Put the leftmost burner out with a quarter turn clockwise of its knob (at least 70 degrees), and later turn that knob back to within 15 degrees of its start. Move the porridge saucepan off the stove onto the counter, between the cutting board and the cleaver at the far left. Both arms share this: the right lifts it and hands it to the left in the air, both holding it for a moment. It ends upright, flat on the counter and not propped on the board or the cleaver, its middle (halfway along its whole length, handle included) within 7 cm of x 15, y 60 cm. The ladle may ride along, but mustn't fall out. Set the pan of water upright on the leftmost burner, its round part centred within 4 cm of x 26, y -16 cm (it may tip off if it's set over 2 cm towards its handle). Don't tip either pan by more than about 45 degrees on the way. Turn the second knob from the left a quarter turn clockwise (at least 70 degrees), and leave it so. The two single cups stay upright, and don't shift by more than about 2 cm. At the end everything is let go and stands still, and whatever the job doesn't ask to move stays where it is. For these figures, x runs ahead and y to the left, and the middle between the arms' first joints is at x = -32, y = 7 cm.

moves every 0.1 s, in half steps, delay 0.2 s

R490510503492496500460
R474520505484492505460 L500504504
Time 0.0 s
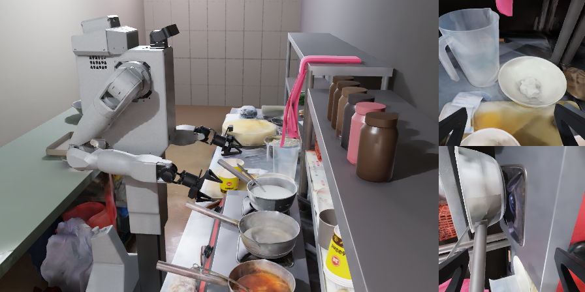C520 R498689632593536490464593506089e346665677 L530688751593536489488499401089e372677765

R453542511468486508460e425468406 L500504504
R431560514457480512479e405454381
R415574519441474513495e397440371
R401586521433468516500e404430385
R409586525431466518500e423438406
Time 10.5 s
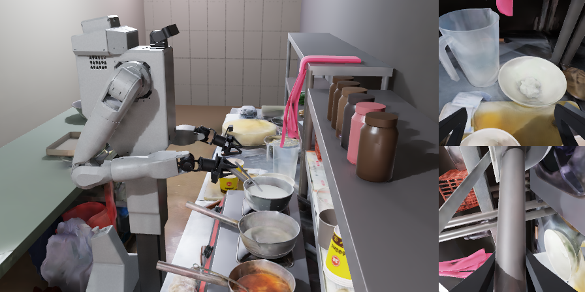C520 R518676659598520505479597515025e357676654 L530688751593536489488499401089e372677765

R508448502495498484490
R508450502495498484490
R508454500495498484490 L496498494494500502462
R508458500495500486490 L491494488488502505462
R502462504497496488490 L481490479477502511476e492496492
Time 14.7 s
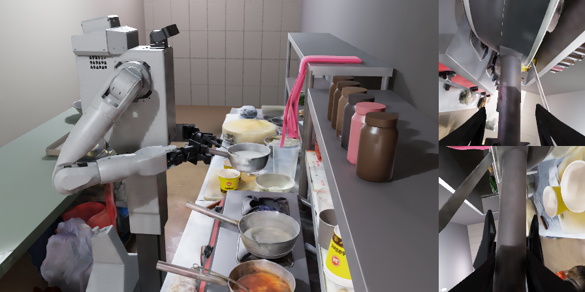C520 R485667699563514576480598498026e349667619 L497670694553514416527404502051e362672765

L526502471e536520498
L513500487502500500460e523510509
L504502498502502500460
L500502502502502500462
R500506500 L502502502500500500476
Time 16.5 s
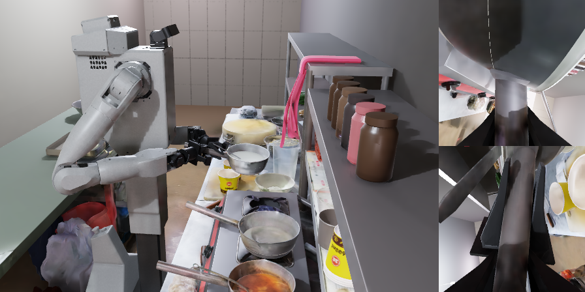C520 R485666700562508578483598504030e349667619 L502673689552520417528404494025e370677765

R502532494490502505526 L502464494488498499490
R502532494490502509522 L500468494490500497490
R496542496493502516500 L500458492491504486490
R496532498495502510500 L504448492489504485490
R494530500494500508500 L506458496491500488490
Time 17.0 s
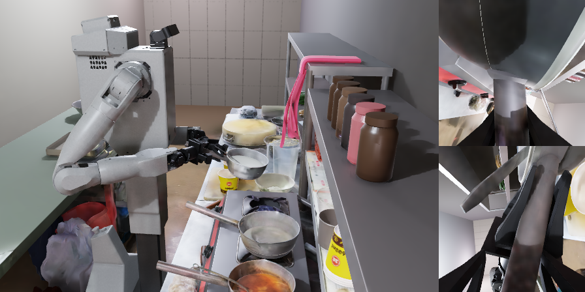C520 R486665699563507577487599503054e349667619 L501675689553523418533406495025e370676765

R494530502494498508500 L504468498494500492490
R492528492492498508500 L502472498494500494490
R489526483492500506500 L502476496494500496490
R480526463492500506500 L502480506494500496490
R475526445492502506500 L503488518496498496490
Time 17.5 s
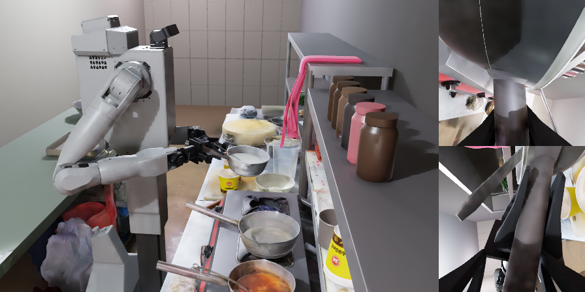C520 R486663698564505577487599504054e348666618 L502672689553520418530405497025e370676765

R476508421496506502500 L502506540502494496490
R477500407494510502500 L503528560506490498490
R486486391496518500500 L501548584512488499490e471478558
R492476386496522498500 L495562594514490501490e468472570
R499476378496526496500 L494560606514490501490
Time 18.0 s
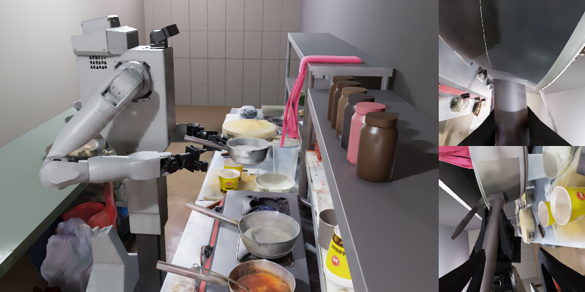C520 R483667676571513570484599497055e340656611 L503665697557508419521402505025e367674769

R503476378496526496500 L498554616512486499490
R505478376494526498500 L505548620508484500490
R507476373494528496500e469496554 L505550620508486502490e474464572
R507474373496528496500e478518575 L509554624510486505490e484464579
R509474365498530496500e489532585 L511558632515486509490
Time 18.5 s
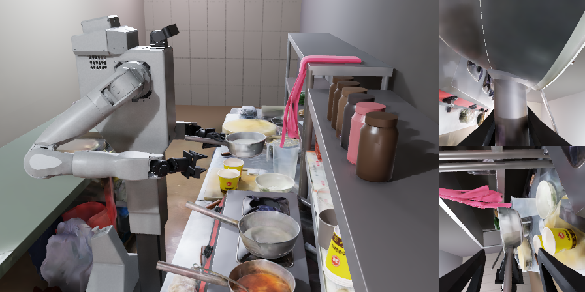C520 R486662642586516549486599492055e332648610 L503668722565504424514401507025e361668782

R512474357496534494500 L518554639513484509490
R515476369494530494500 L522548639508482508490
R513476373494526494500e533550546 L521546637508484508490
R513476369494524494500e547564554 L522546639510484507490e501474554
R511476363496520492500e556566539 L525550637510484507490e507478554
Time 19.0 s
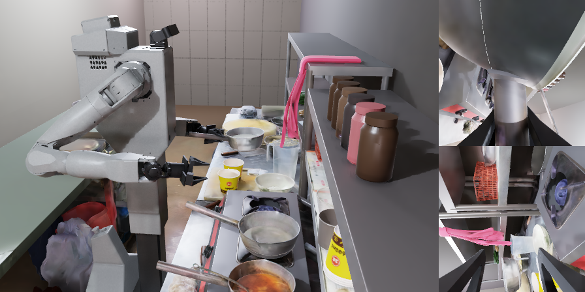C520 R488658608595518525485598489055e332653621 L506671750572505430515401508025e359663794

R509480363496516492500 L527556637510484507490
R503486368494508494500 L533564628511486509490
R499492372494500496500e537510444 L541568622510486507490
R497498374494496498500e536502434 L550574613510488507490
R499500378496496496500 L556574609510488505490e555504549
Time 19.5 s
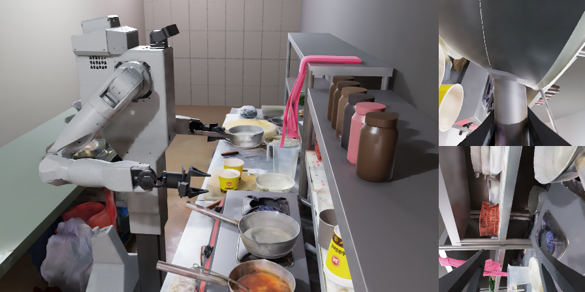C520 R488656573598516512486598486055e342662619 L511679774577507436516402509025e363661802

R501516406504488498500 L560578607512490505490e561500557
R500536428512484499500 L560580607512490505490
R502562456520478503500e507456415 L562582607512490505490
R503578482526474505500e505446410 L562582607510488505490e571498552
R504582502528470506500e507444411 L560578603510490505490e571490560
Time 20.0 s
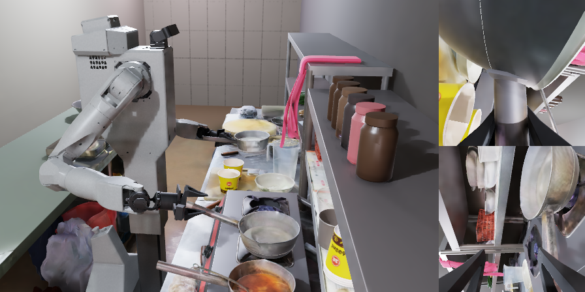C520 R488663549597514519488599490055e348658603 L523693790579506438515402509025e376664810

R498578498526474507500 L556576603514492505490
R500550498518482503500 L552570601514490505490
R500530502510486503500e504438430 L549562591510488503490e560492539
R500508504506492502500 L536550574510490503490e546482544
L526546567514492505490
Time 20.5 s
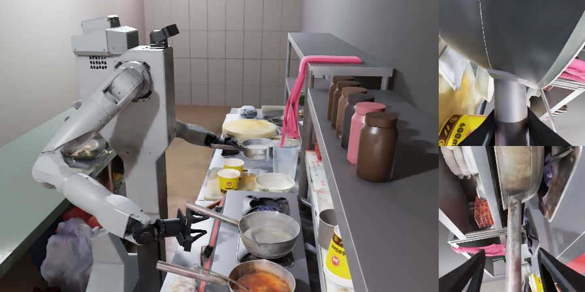C520 R488679550591512539484599506055e350648587 L533708801580506440515402511025e389665817

R498496506 L520532569514490503490
R498498506e495478486 L520524565512488501490e522482531
R500496506e495480484 L515516557512490501490e516480531
R500498504 L511514555514492503490
R500496500 L511510559514490503490
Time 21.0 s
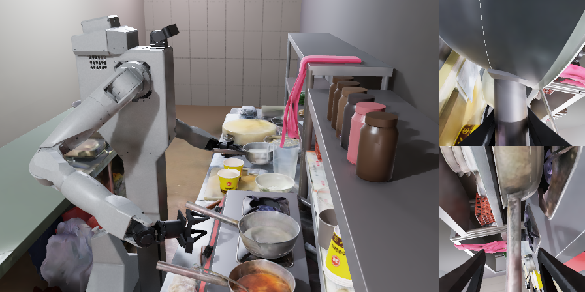C520 R488680550590512541483598507055e350643582 L535714802579506439516402511025e395664821

L511510559514490503490
L511512559514490503490
L511512557512490503490
L509508548510490501490
L503506526506496502490
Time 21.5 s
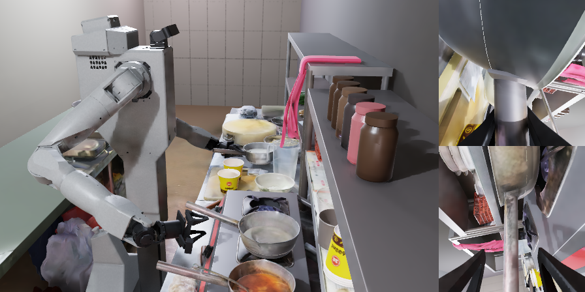C520 R488680550590513541483598507055e349641581 L536715806580509440517402508025e396663823

L498504504
L496504498
L500506500
L502502504
L502500504
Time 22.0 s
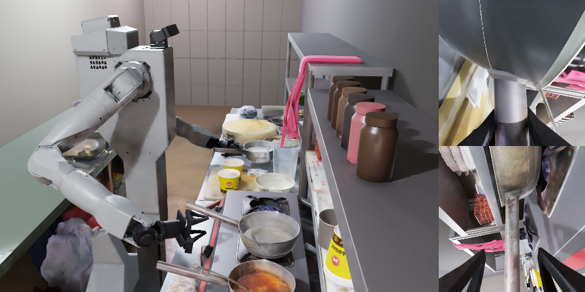C520 R488680550590512541483598507055e350641581 L536715809580511442518402506025e396662824

hold
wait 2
R513502511 L502504502498500502490
R523502521 L504508504498500504490
R540504540 L506514504496500508490
R555502549 L508520502497500510490e515492513
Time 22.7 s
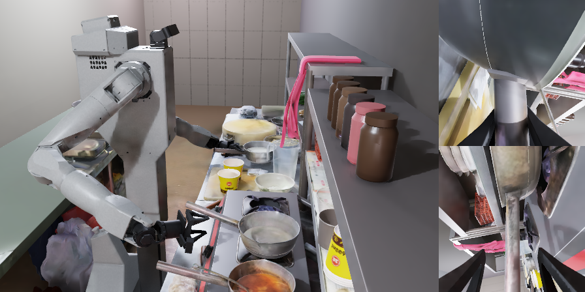C520 R489680552590513541483598507055e351642581 L536716810581512442519402506025e397662824

R565502545 L506526500498500508490e517494511
R566500534 L504530498502502508490
R563498525 L500532500502502508490
R557498521 L494536498502502508490
R541498514 L490536499502502508490
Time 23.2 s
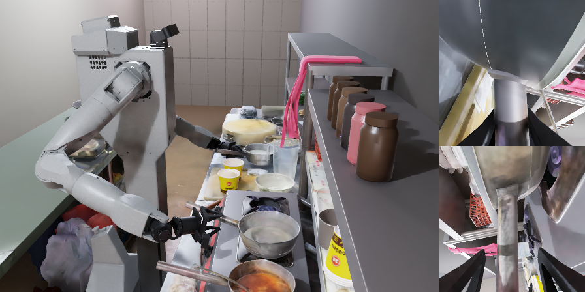C520 R503682562590512541483598508055e357645579 L539719810581513443522403509025e400662825

R528498506 L486534497504502508490
R514500501500502500460 L486532497505502510526
R506502498500502502460 L484532495503502510526
R500504500500500502460 L484532495503502510523
R500496500500500498477 L480544495507502514505
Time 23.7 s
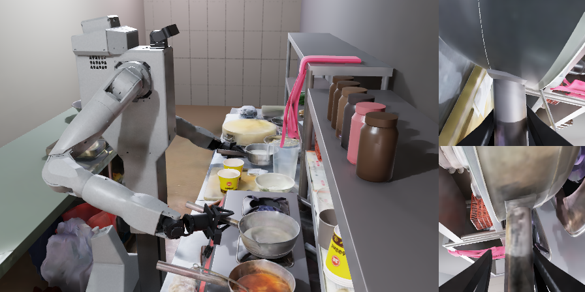C520 R509683564590514541482598507024e362647578 L540717810582510443519402510045e401662825

R500496500500500498477 L480544497507502514500
R500496500502500498477 L480540497507502512500e496494506
L482530495502502508500
L488520497
L494512500
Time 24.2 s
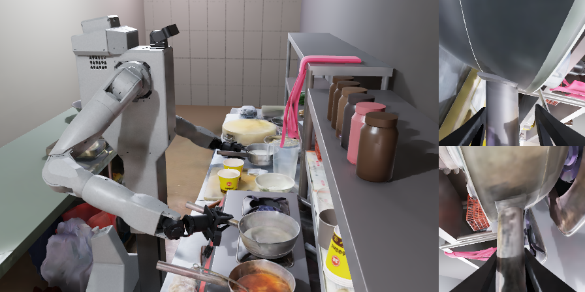C520 R509683564590513541482598506024e362647578 L540719810581513443521403508049e401662825

L496510500
L496506498
L498504496
hold
R500486500 L494500502
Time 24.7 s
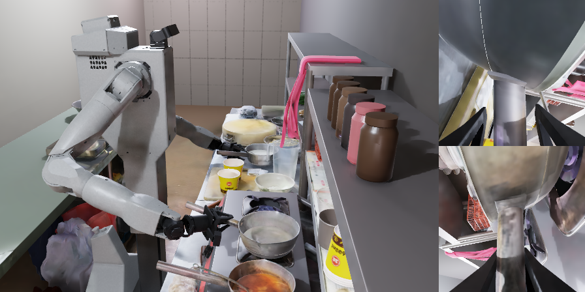C520 R509683564590513541483598507024e361647578 L540720810581514443522403508049e401661826

R498474500498500496490 L488496509
R496458502496500494490 L475490517
R500442502497500490490 L465488524500500498500
R504440504497500490490 L456480530
R508434502499500486490 L450482533
R512440501501500486490e502506506 L446476533498502498500
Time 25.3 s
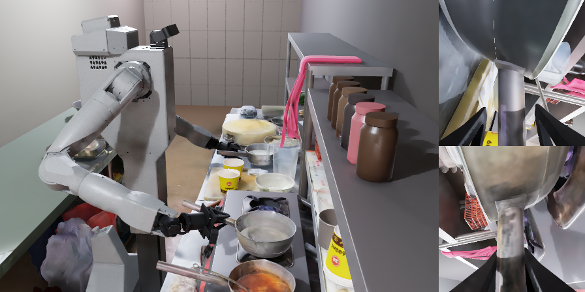C520 R506681564590517540480598504024e359646579 L534718814581513443522403509049e396658828

R514448497503500486490e504510506 L446470533
R516450497503500486490 L447456529e454446535
R516448497503500486490 L447448525e450440535
R518448495503502486490 L445440525
R518448497503500486490 L445436525
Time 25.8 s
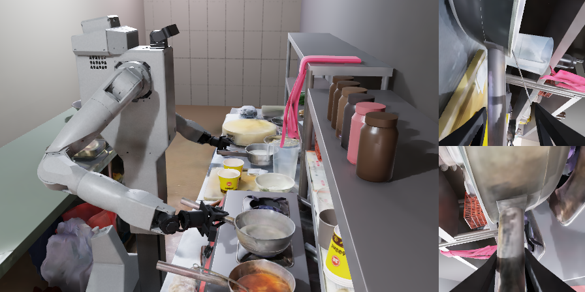C520 R505680565590517541479598504024e358646579 L521709822581511442521403510049e386649833

R516454497503500488490 L449446517
R510468497502500492490 L453456513e445478489
R505488510 L466470508e457498478
R501502522 L474478505
R504506546500502500490 L486492495
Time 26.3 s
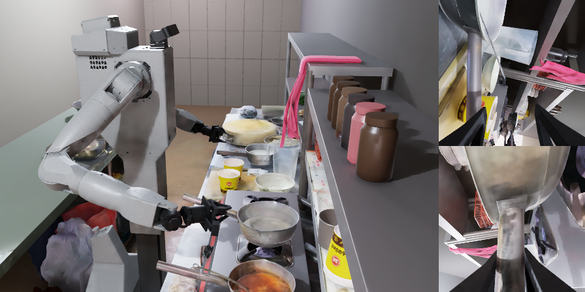C520 R508673564591511540486599504024e358647580 L511696829581512443521403508049e375639836

R506508566e490530537 L496496496
R507506592e487542551 Le495516484
R510506606502502500490 Le495520482
R514502615
R514498617500502500490
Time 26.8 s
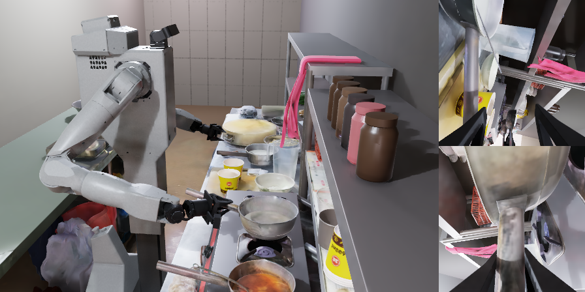C520 R510674581591511539486599505024e357653587 L509695829581513442522403509049e372640834

R514498617e501564586
R515498619498502498490e504572604
R519498627e508574612
R520500643502504498490e508562606
R516496643 Le497510490
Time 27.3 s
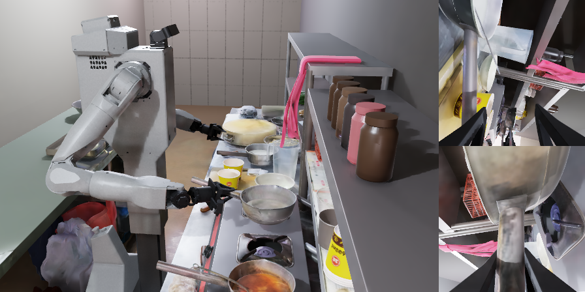C520 R514675606593512535485599504024e356663602 L509695829581512443521403510049e372642832

R515492627500502498490 Le497510490
R516494611e512534575
R516498607e512534579
R514506601500502498490
R511512596
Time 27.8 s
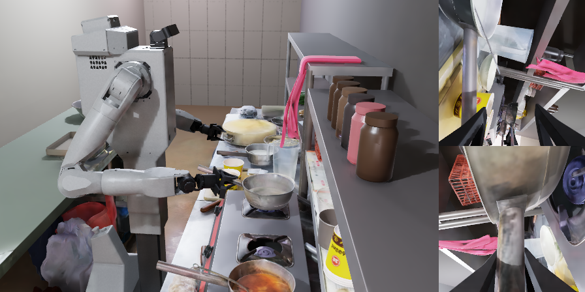C520 R518676635594512533485599506024e358672620 L510695828581512442521403510049e372643831

R510516566
R508516546
R508514528
R503514522
R501506518
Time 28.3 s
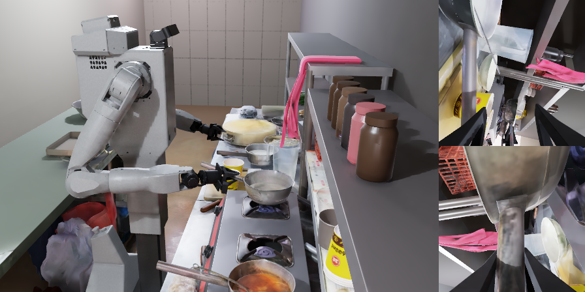C520 R521680648594512532485599507024e360676629 L510695828581512442521403510049e371643831

R499500518
R499496516
R499496516
R499496518
R499496518
R499496514
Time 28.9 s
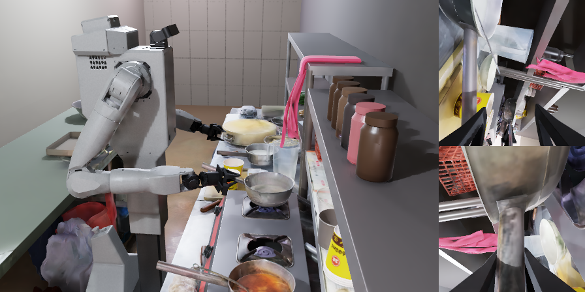C520 R521681649594512532485599506024e361676630 L509695828581512442521403510049e371643831

R498496508
R498496502
hold
hold
hold
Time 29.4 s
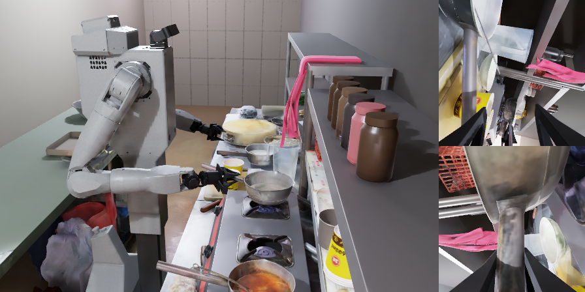C520 R521680651594511533486599506024e361677631 L510695828581512442521403510049e371643831

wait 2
R500508500502500504490
R500514500504500506490
R500528498503500510490
R500542498503500510490
R500542498501500510490
R500540500498500508490
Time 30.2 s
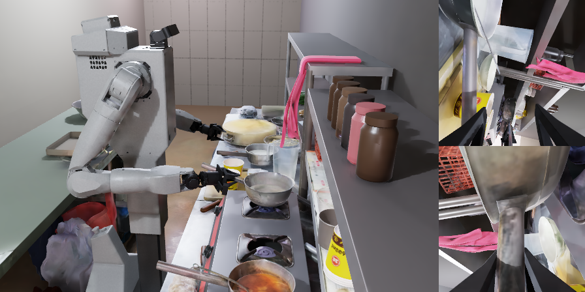C520 R521683651593513533483598508024e361677631 L509695828581512442521403510049e371643831

R498536500499500510490
R496534500499500510490
R496532500499500510531
R496532500499500510531
R496534500499500512528
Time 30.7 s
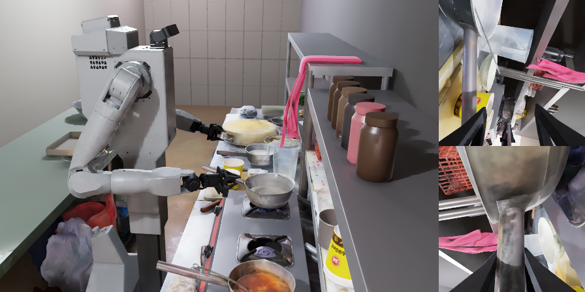C520 R521683650594511533485599508027e361677631 L510695828581512442521403510049e371643831

R494546500497500516508
R492544500499500514500
R494532498499500510500
R496518498498500506500
R498508500
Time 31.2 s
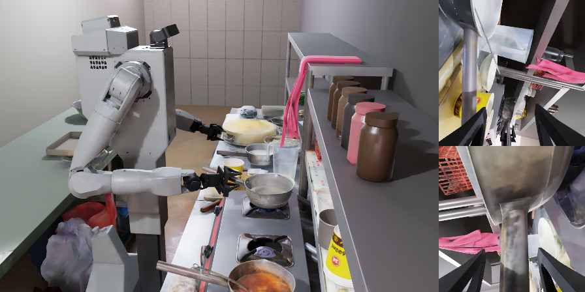C520 R522685650593514533483598507054e362677631 L509695828581512442521403510049e371643831

R498506500
R500504498
hold
hold
R490498497
R480494493
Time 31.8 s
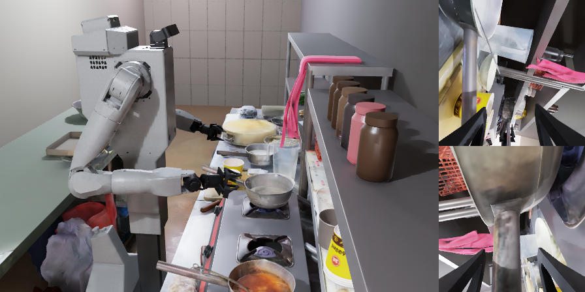C520 R521686650593515533482598507054e360676631 L509695828581512442521403510050e371643831

R455492486502500500500
R439486479
R414500475500508504479
R401512475501514510479
R393538478501524518489
R389560480499532524500e396432582
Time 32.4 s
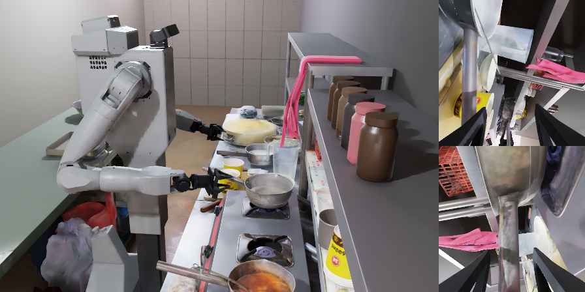C520 R507684644594516528481598509032e347669634 L509695828581512442521403510050e371643831

R399584489500538530500e416442607
R412600497500542532500e438454618
R437598511502538528500
R459590516501532524500
R481562511501522514500
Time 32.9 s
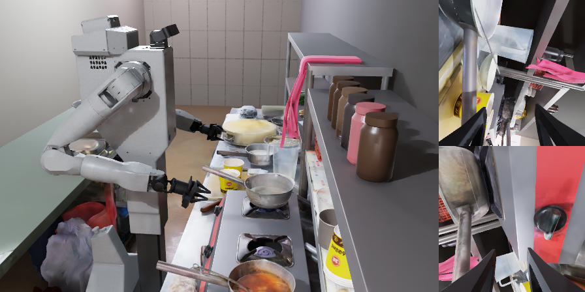C520 R485704642592538500462591516033e331658651 L509695828581512442521403510050e371643831

R488542509501514510500
R496520504500506504500e502502494
R502504498e501504482
R504498498
R504496500
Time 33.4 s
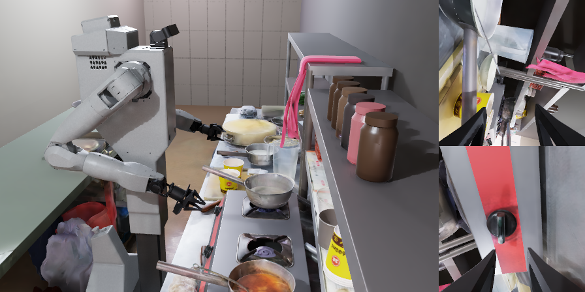C520 R482714645588546490457588521033e330657661 L509695828581512442521403510050e371643831

R502498500
hold
R524500495
R544504492
R563506489
R567508488498500498500e555548473
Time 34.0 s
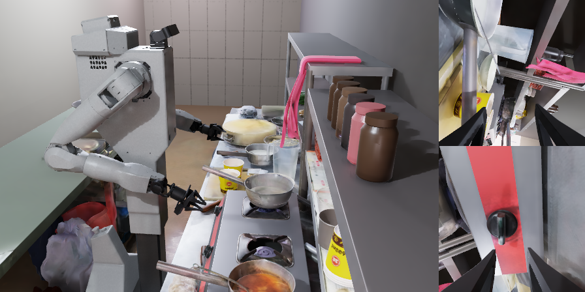C520 R485715644588546490456588520033e333660658 L509695828581512442521403510050e371643831

R551512489e545538472
R536512494
R518506497500498500473
R504506502500500502473
R500502502500500500486
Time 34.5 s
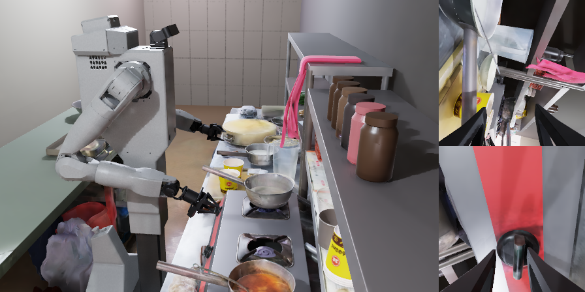C520 R497717641589545489458588519020e342668655 L509695828581512442521403510050e371643831

hold
hold
hold
R500498500478488501490
R500498502456478504490
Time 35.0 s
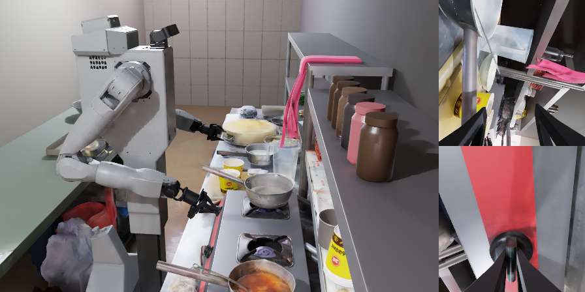C520 R497718641588546489457588520011e343668652 L509695828581512442521403510050e371643831

R500498502430464508490
R500498502418456510490
R500498502410452511490
R500496500406450511490e521490371
R500496500402448511490e529486372
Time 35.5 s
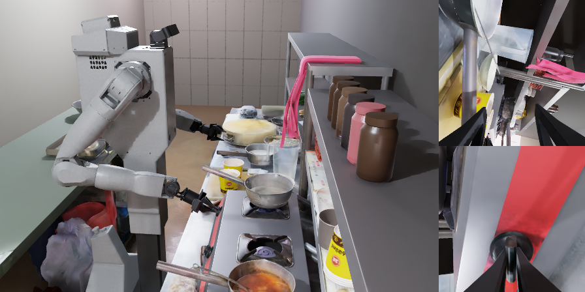C520 R497717642589545488455580460011e344667635 L509695828581512442521403510050e371643831

R502496500403448513490e535484374
R502498500416456511490e534486396
R502498500432464510490e531486416
R502498498466482506490
R500498496492496502490
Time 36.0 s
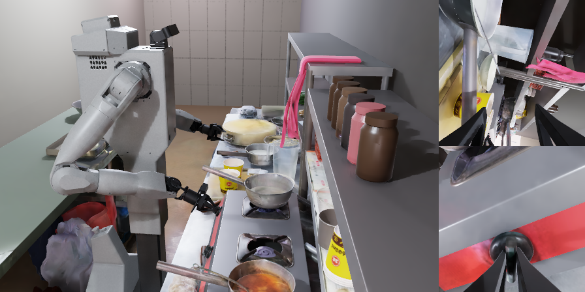C520 R497717642589544489476526407011e349665614 L509695828581512442521403510050e371643831

R498500498500500500524
R498500498500500500524
R498500498500500500520
hold
hold
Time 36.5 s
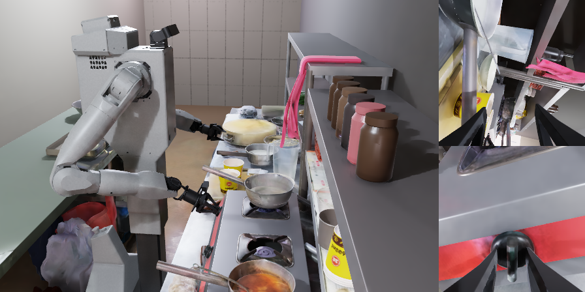C520 R497717643589544490478523405033e351664609 L509695828581512442521403510050e371643831

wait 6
R490498501
R478498501
R456494494
R439494489
R436494461496498502500
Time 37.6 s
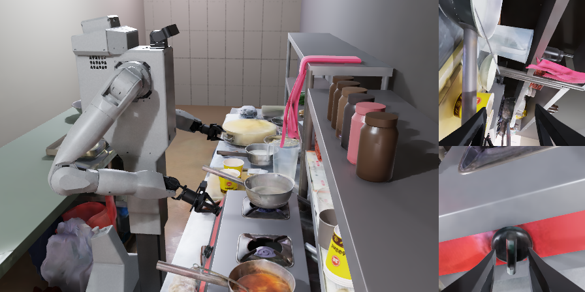C520 R493716642589544490478524405033e348660607 L510695828581512442521403510050e371643831

R441498439492496502500
R457500402488496503500e485422411
R466504384488494503500e499418400
R471504369486492503500e503412400
R472502359484492503500
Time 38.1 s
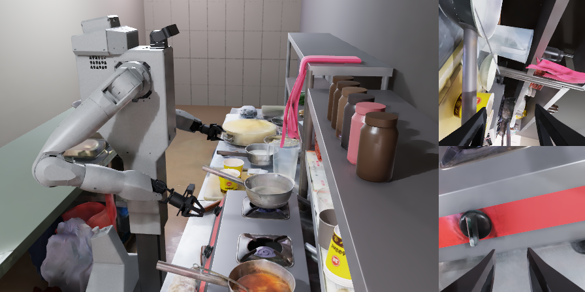C520 R481715627589545490479519404033e341646595 L510695828581512442521403510050e371643831

R467508370486492505500
R463512380488492505500
R461514378488494505500
R463512374488494505500
R463510370490496505500e418568653
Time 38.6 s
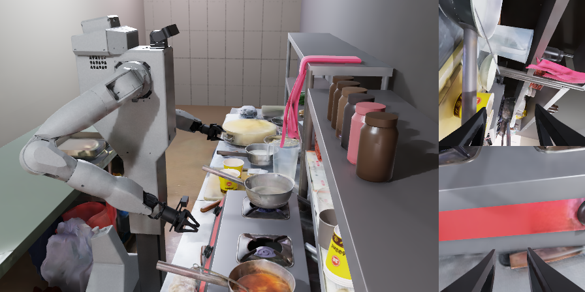C520 R477714593589544490485507401033e339631582 L510695828581512442521403510050e371643831

R455512342488498505500e435558630
R455512342488502505500e456550605
R457514370490502505500e473544584
R468514432496502504500e485530553
R485514481
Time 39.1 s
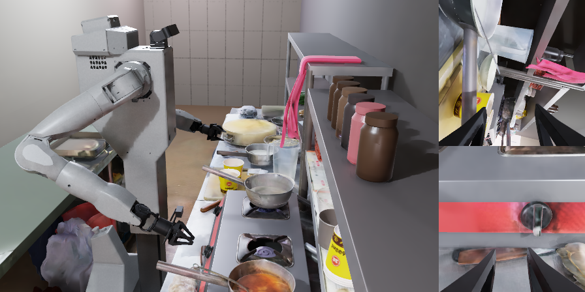C520 R472713571589544491490500400033e331636596 L510695828581512442521403510050e371643831

R501506512
R504498504
R502498500
hold
hold
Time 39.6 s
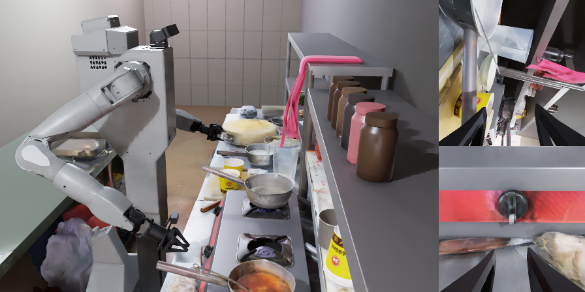C520 R470715569589545490489500401033e331641601 L510695828581512442521403510050e371643831

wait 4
R518498497498500500500
R536498496496498500500
R560492493494498500500e535554516
R570492490492496500500e545564520
R564498493
R552506493
R536510494
